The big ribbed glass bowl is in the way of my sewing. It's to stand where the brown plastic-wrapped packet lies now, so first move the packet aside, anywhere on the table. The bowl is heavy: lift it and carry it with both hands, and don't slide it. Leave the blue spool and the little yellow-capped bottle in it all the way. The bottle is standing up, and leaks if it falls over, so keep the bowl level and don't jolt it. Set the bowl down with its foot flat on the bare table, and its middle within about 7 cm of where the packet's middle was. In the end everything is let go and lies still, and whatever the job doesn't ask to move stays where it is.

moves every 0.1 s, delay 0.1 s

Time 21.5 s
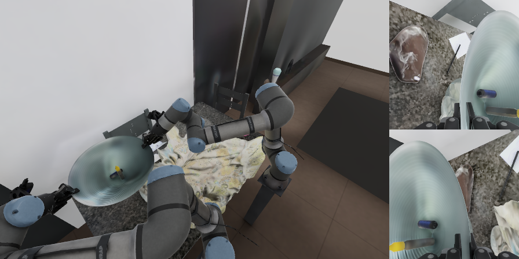C546 R433678389433570478552566554011 L375678329518570569552434554010

R473543433 L474546431
R477546442 L478549440
R482548454 L483550453
R486549464 L487551463
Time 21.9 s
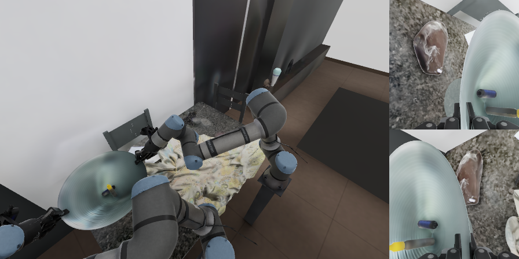C546 R426689372433570478552566554011 L369688312518570569552434554010

R490549475 L492552474
R494549484 L495552482
R496546491 L497549489
R498544495 L499546494
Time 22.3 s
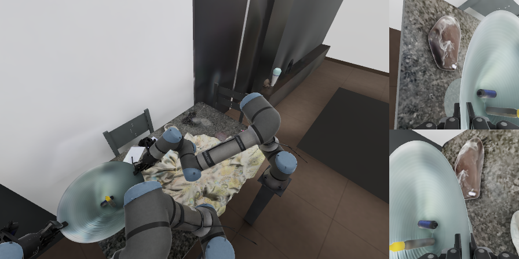C546 R424701365432570478552566554011 L366700305518570569552434554010

R499540498 L500543496
R499538499 L500540498
R499534500 L501536498
R499530500 L501533499
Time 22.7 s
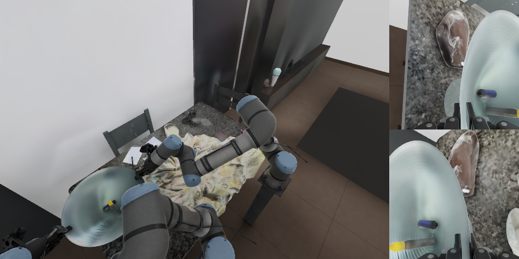C546 R424711364432570478552566554011 L366710304518570569552434554010

R499526500 L501528499
R500522501 L501525499
R500518501 L501520499
R500515501 L501517499
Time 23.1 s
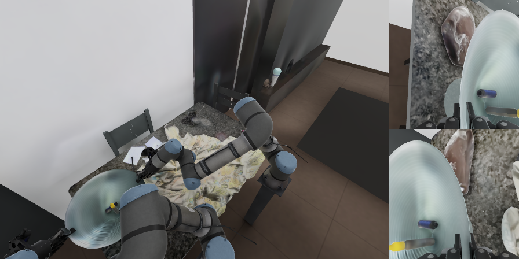C546 R424718364432570478552566554011 L366717304518570569552434554010

R499511501 L501514499
R499509501 L500511499
R499507500 L500509499
R499505500 L500508499
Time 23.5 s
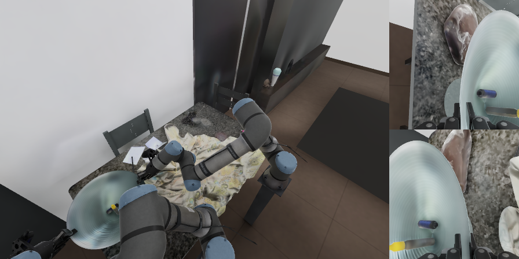C546 R424721364432570478552566554011 L366720304518570569552434554010

R499504501 L501506499
R500503501 L501505499
L501504499
L501503499
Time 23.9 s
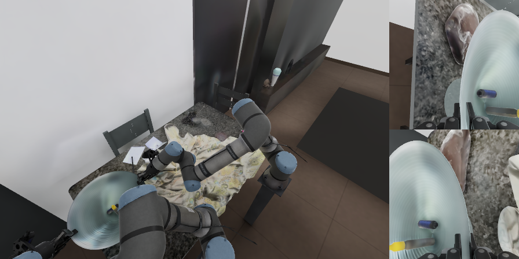C546 R424722364432570478552566554011 L366721304518570569552434554010

L501502499
L500502499
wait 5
R499499501500500501532 L500501499500500499533
R499499501500500501532 L500501499500500499533
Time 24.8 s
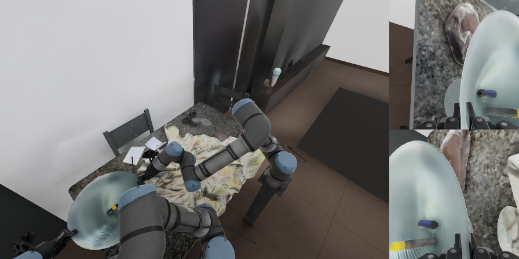C546 R424723364432570478552566554011 L366722304518570569552434554010

R499499501500500501532 L500501499500500499533
R499500501500500500532 L501501499500500500533
R500501501500500500526 L501501500500499499529
R500501501500500500512 L502502500500499499514
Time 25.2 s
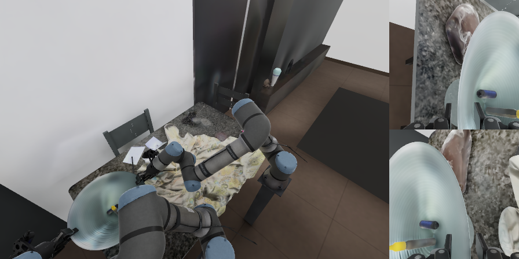C546 R423722364432570478551567554037 L366722304518570569552434554036

L502502500
hold
hold
hold
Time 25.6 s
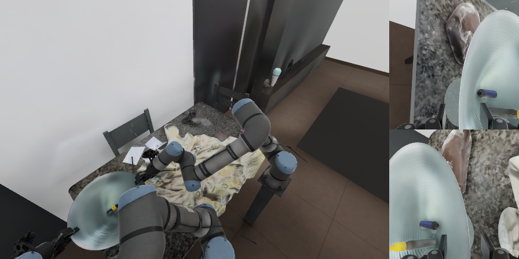C546 R423722364432570478551567554043 L366722304518570569551433554043

hold
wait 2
R505494501500500500507 L498494495500501500507
R510489503500500500507 L497489489500501500507
R522477506500500500523 L494477478500501500523
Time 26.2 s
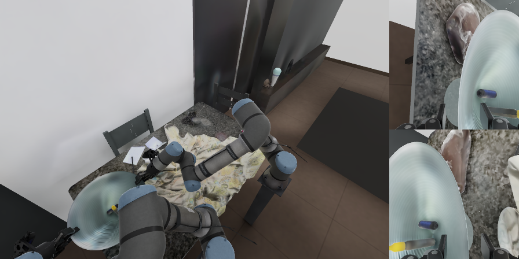C546 R424723364432570478551567554043 L366722304518570569551433555043

R531465509500500500523 L491469468500500500523
R537453508500500500530 L492459462501500500531
R540445507500500500528 L494451459501500500528
R538440502500500500525 L499445462500500500526
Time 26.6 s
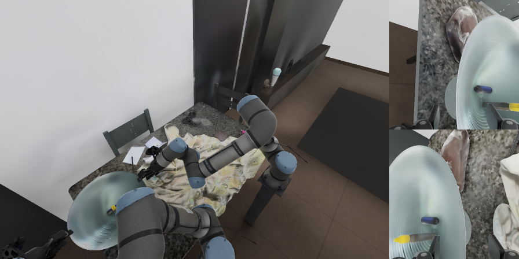C546 R430716366432570478551567554063 L364714297518570569551433554062

R535437497500500500518 L504442465500500500518
R529444496500500500514 L506448472500500499515
R523451495500500500509 L507455478500500499509
R516465496500500500505 L505467485500500500506
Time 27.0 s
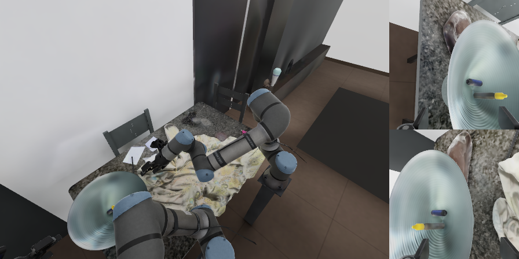C546 R438702366432570478551567554083 L365701289518570569551433554083

R510477497 L504479491
R506487498 L502489495
R503492499 L501495497
R502495500 L500498499
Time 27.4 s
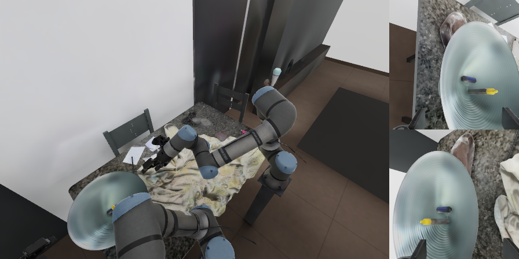C546 R441696365432570478551566554087 L366695286518570569551433554087

R501497500 L500499499
hold
hold
hold
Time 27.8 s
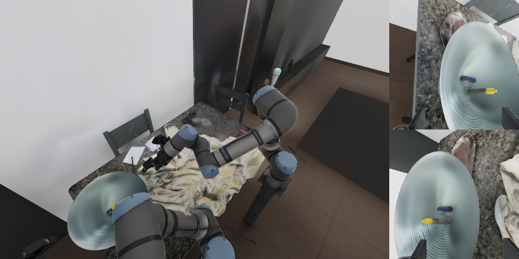C546 R442695365432570478551567554087 L366695286518570569551433554087

hold
hold
hold
hold
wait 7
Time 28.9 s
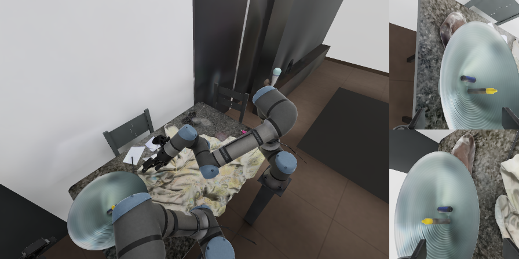C546 R442695365432570478551567554087 L366695285518570569551433554087

hold
hold
hold
hold
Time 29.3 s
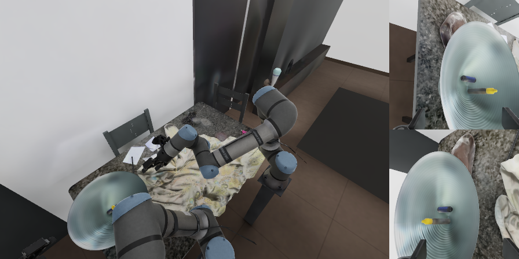C546 R442695365432570478551567554087 L366695285518570569551433554087

done
